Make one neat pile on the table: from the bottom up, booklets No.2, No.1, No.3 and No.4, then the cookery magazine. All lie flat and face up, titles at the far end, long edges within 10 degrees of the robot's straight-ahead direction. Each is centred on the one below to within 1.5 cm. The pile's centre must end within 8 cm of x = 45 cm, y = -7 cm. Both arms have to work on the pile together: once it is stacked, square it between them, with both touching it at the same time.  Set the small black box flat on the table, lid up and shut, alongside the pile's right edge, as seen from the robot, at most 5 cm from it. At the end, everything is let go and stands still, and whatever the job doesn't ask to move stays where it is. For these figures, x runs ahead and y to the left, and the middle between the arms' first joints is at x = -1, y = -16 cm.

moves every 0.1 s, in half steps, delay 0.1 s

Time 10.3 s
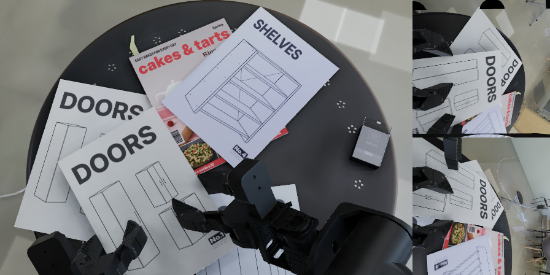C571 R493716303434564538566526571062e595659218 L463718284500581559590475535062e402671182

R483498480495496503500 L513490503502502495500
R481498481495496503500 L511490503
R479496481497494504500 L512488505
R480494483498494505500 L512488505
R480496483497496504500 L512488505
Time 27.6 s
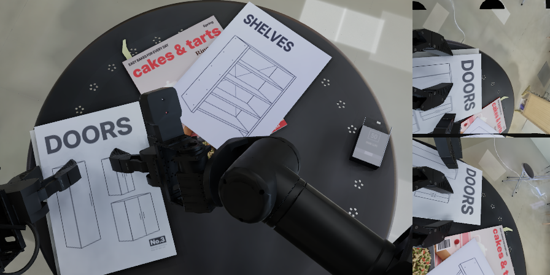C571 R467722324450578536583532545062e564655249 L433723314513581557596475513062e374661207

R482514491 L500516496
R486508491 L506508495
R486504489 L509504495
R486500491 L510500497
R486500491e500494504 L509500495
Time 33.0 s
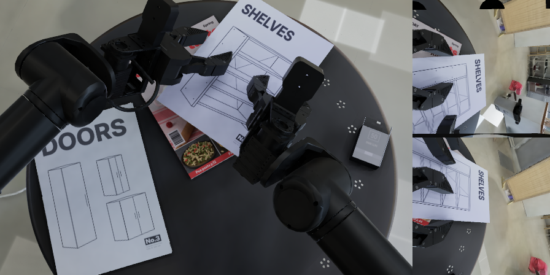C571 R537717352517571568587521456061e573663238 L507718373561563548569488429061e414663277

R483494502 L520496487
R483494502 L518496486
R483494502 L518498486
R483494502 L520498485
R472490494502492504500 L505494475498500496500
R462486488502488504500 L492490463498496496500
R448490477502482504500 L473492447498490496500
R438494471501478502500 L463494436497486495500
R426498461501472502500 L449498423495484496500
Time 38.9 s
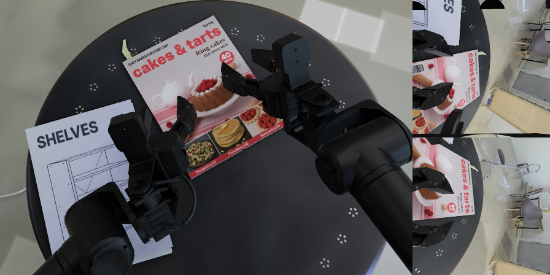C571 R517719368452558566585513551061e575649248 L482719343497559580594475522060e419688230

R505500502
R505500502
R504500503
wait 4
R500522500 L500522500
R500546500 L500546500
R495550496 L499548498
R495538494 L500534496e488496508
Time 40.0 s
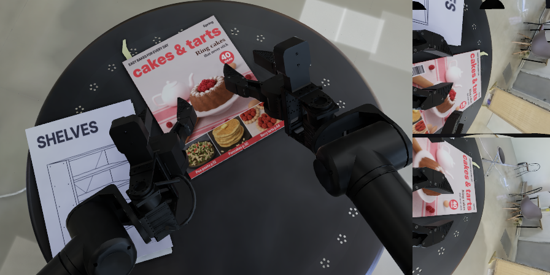C571 R518724368452557566585513550061e573651248 L482724344498559581594474522060e419688230

R490516494 L507514501e489496519
R483508489 L513506507
R479504486 L517504507
R482502487 L516502505
R481500485 L519500506e502496521
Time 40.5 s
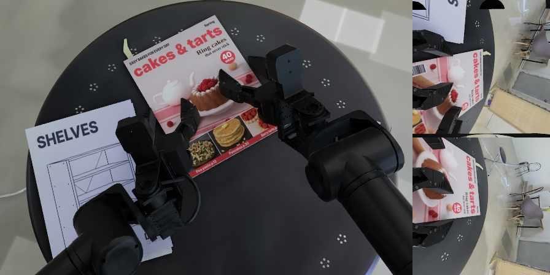C571 R516726368453557567586512550061e571653248 L483726345497559581594475522060e419688234

R471498483 L523500506e499496525
R467494483 L522494504
R462490483499494503500 L521490501
R463458485500494504500 L518456500501504497500
R461426486498492505500 L518422500502504495500
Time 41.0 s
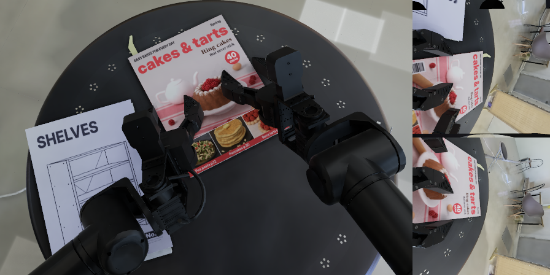C571 R517725366456559568587510548062e574652247 L484726346495560580594477524062e419687238

R462438492500492504500 L519430506505504493500e489494519
R462470492500492504500 L519462506504504495500e494496514
R465500484498494505500 L518488500
R465500484498494505500 L518488500503504496500
R463500485498494505500 L518488500503504496500
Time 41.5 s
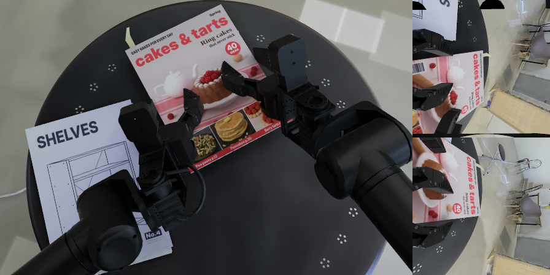C571 R517717367456558568587510548062e578649247 L484718347495560580594476523062e417686240

R463498485497494504500 L518488500503504496500
R463500485497494504500 L518488500503504496500
R463498485498492505500 L516488501503504496500
R461498486498492505500 L516488501502504495500
R463498485498492505500 L518488500502504495500
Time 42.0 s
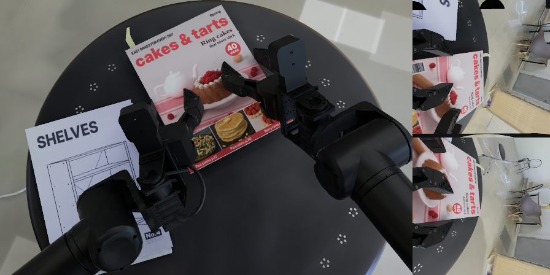C571 R517717367456558568587510548062e578649247 L484718347495560580594476523062e417686240

R464500487498494505500 L518488500503504496500
R464500487498494505500 L518488500503504496500
R464500487498494505500 L518488500503504496500
R464500487497494504500 L518488500502504495500
R451496471497494504500 L505484488502506495500
R440492457498494505500 L492480475503508496500
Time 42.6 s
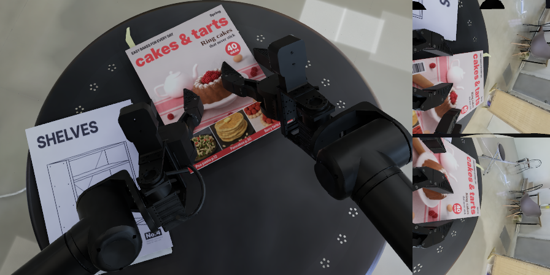C571 R517717367456558569587509548062e578649246 L484717346496560580594476523062e416686239

R422494436496494506500 L473484460503510496500
R414500420496496506500 L462488448500512496500
R400500405496494506500 L447490435501514497500
R394500395496494506500 L440490427503514496500
R390500390498496505500 L437492420501514497500
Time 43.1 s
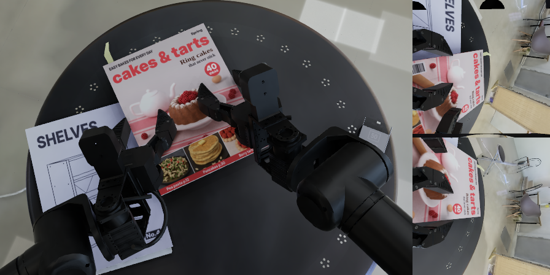C571 R505715353458558570589510545062e582653241 L471716334502560580596476516062e398681231

R389504388496496506500 L436492418500514496500
R388504387496494506500 L435490421500514496500e404422435
R390500386496494506500 L435492421501516497500e411410440
R385498386496494506500 L431492423501514497500
R384496389496494506500 L431494423501514497500
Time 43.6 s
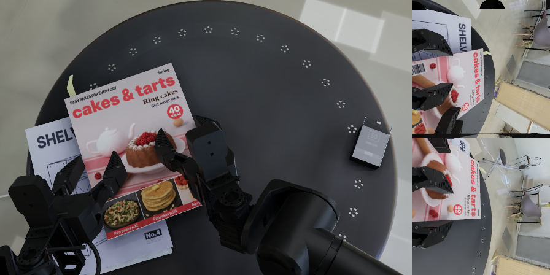C571 R487716331461558571590509542062e580660235 L452716315511559580597475505062e374662216

R397510400496494506500 L445510432499512498500
R407524411497494508500e457544473 L456524441500512500500
R429530431496494506500e466538473 L470528459502510499500
R445530445496494506500 L476526472502506499500
R466520468498494505500 L491514487
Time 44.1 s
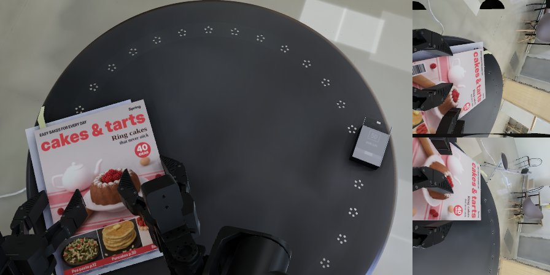C571 R473722315461558572591510541062e573669230 L437722301516560578597475499062e363644211

R480516479498494505500 L495508494
R485506488497496504500
R485504488 L504500498
R485500488 L505500497
R483500489 L505498497
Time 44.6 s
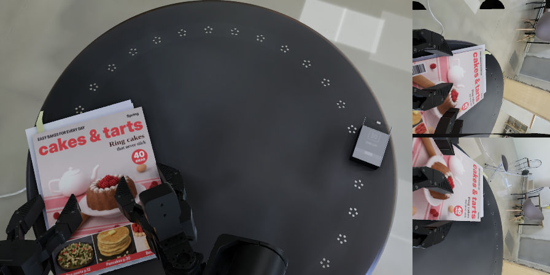C571 R472724313460558571590511542062e572670229 L436724300517559579597475497062e362643209

R484498490 L505498497
R484498490 L505498497
R484498490 L505498497
R484498490 L505498497
R478498489499492503500 L500498496499500498500
R471498488499490503500 L494498492499496498500
R474500489499492503500 L496498493
R479500490 L503498496
R494498496 L492498493
R505498504 L481498489
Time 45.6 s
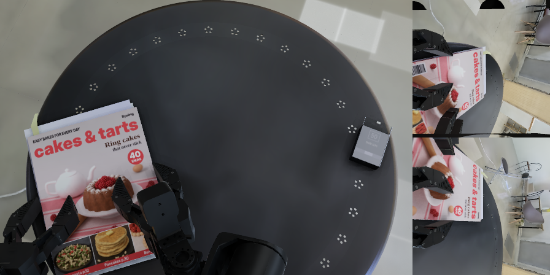C571 R470724313457557570589512545062e572670229 L434723299516559579597474500061e363643208

R514494506 L499504512501500502530
R521488510 L523510536503496505531
R531492509496506502500 L517502547507494505524
R545496508495512503500 L501500546508494507510
R561500509493518504500 L489504544509492509500
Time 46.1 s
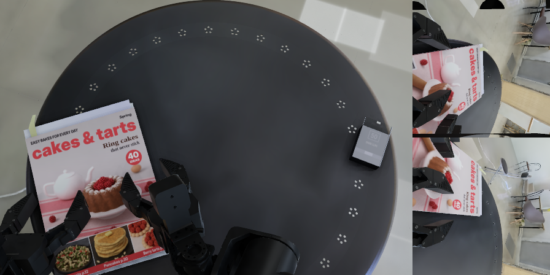C571 R475723315458558570589514543061e576668229 L435724305513557581597477501090e365648209

R568500510491520505500 L491502543508492507500
R572500513492522506500 L494514523505494504500
R573498514492522506500 L497522511
R571500511490522507500 L497520499
R572498513493522508500 L497508499
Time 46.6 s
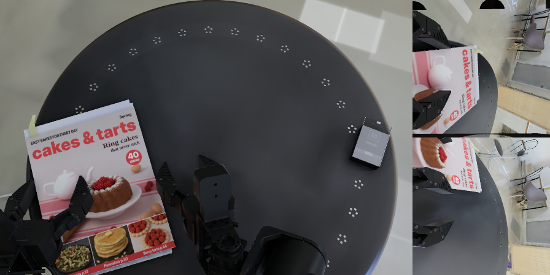C571 R493723318468562572595520524061e582667224 L434727311507554584598481504092e369655209

R573500512493522508500 L496508497
R575502511493522508500 L496508497
R559498510495516507500 L496508497
R544500507496512506500 L497508495
R520508503499506503500 L497508495
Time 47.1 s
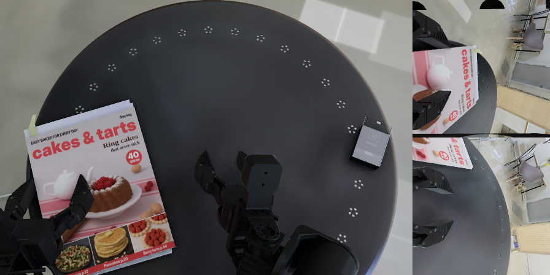C571 R510722321477564574596528506061e588666219 L434727312507553584598481504092e369655209

R505520497 L498506496
R498516496 L498506496
R495508496 L498508496
R495500498 L498508496
R495500498 L497506495
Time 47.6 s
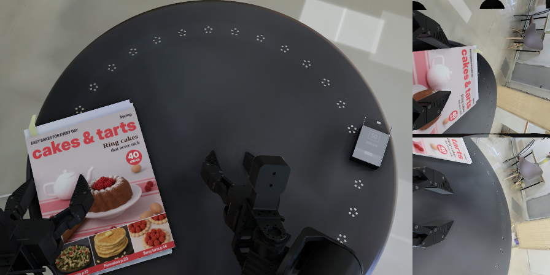C571 R512725322478564574596528504061e588666218 L434727312507553584598481504092e369656209

R495502498 L497506495
R495502498 L497506495
L497506495
L497506495
L498508496
L507506501
L517504503
L524502508497506499500
L529500512497510499500
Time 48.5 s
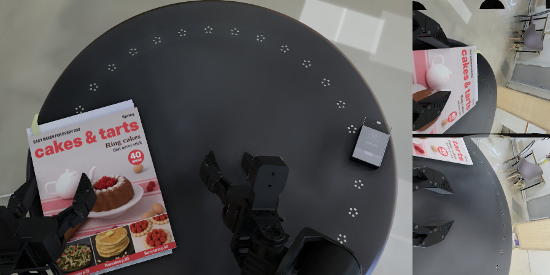C571 R511725321478564574596528504061e588666218 L436727313507554584598481504093e370657210

L531502520498512501500
L537500524500516500500
L536502526500516500500
L533502526500514500500
L535502525500514500500
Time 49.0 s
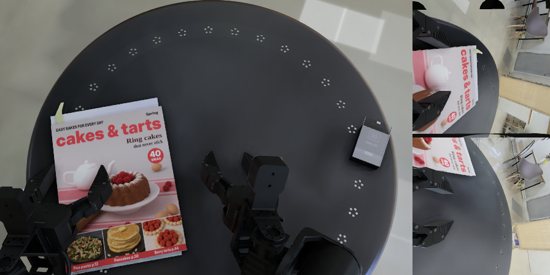C571 R511725321478564574596528504061e588666218 L444727318517554582598481492093e370658215

L536502522500516500500
L538502521500516500500
L538502521498516501500
L539504518498516501500
L539508518500514500500
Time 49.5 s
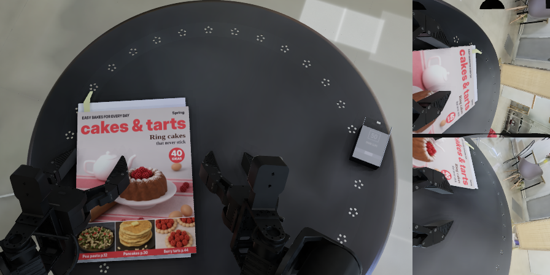C571 R511725321478564574596528504061e588666218 L454727324529554579596481479093e372661222

L540506516500514500500
L540504513498516501500
L540502513498516501500
L540498513501516502500
L539498511500514500500
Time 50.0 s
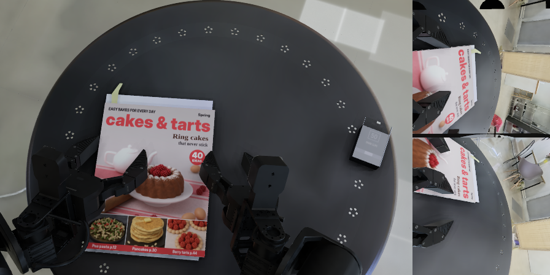C571 R511725321478564574596528504061e588666218 L464727328539554574592481466093e374663228

L542494512500514500500
L527498509500510500500
L524502508500508500500
L524502508500508500500e516516505
L525502505500508500500e514514506
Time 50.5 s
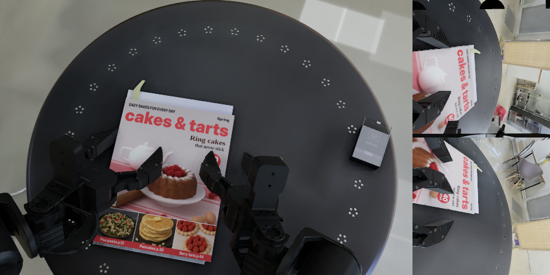C571 R511725321478564574596528504061e588666218 L472727330546555570588481457093e377666233

L515504503
L513506503500506500500
L513504500500506500500
L513502500500506500500
L513502500
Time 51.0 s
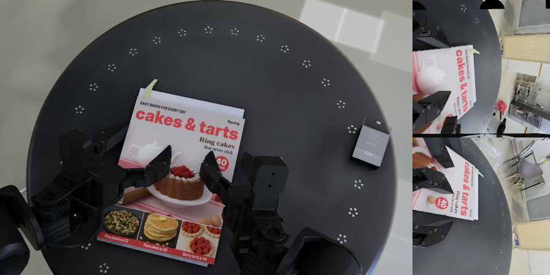C571 R511725321478564574596528504061e588666218 L476727331550554568586481452093e379668234

L513500500498504501500
L513498498499504503500
L508498498
L504498498
L502498499
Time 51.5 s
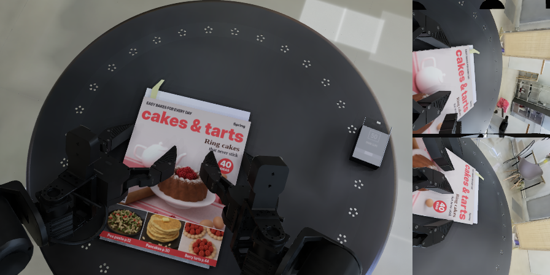C571 R511725321478564574596528504061e588666218 L479727331551555566585481450093e380668236

L502500499
L500500500
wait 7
R496502502500498500500 L501496497500496500500
R492504502500496500500 L503494492
R488502499 L512494492
R482498496 L519494493
R482498496 L517494494
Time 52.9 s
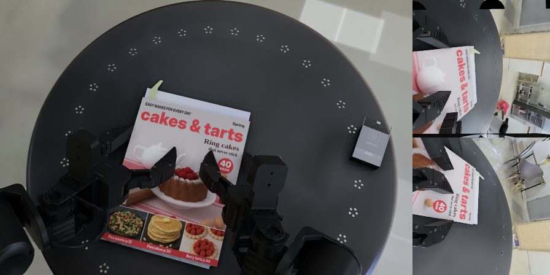C571 R511725322478564574596528505061e588666218 L478727330549555567586482452093e380668235

R482498496 L515494494
R484498495 L514492493
R484498495 L514492493
R484498495 L514492493
R484498495 L514492493
R484498495 L514492493
R484498495 L514492493
R484498495 L514492493
R484498495 L514492493
R498498501 L504492503
R513496504 L492492511
R514482502 L491476509
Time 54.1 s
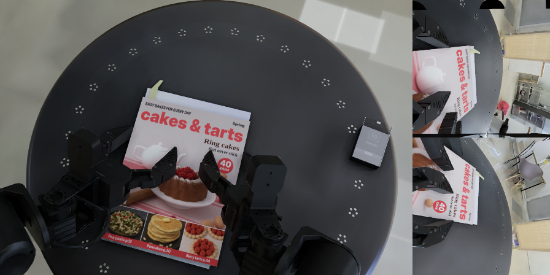C571 R511725322477564574596528506061e588666218 L478727331550555567586482452094e380668236

R514466502 L491462509
R512446501 L492444506
R516434501 L488434506
R544448507503506496518 L469432505
R569466512503512492518 L451438501
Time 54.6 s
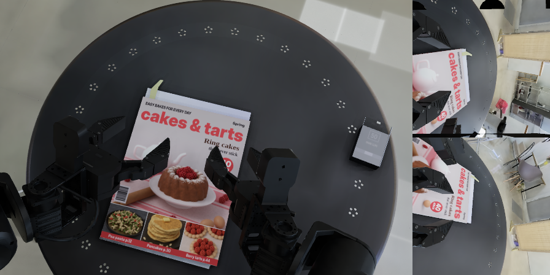C571 R515716322477564573596528505063e593662218 L475716332550555566585481451092e374662237

R596482512500518487514 L441446499e452436491
R607482512500520487505 L445448497e456430489
R615488513502522486500 L456458498
R615492513502522486500 L468468499
R612496512502522486500 L485484497
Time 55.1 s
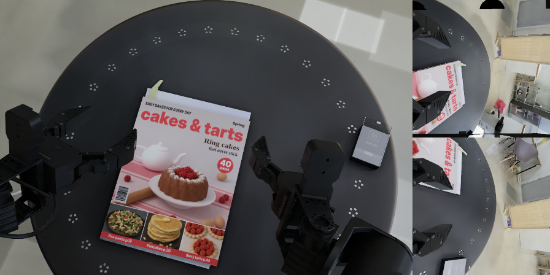C571 R539712324496565576598518490078e599657215 L463705331550555567585481451092e364647236

R616498512502522486500 L496492500
R616500512501522484500 L501496502
R618500511501524484500 L501494502
R605504511500522487500 L501496502
R595510510501518488500 L501496502
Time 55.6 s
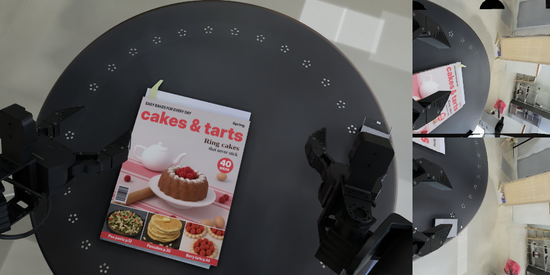C571 R566712327519564575596506471078e603653212 L461704331550555567585481451092e363644236

R572510508502514490500 L501496502
R555508506501510493500
R528504501
R512500501
R504498500
